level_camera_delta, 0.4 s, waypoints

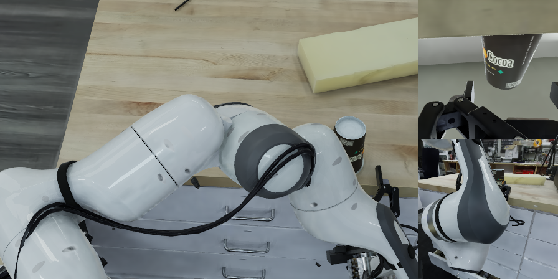R 283 1056 759, -8 -36 93, -100 2 -8, 88. Camera 1298, 0 79 62, 100 0 0

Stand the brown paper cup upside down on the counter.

R500500498500500500499
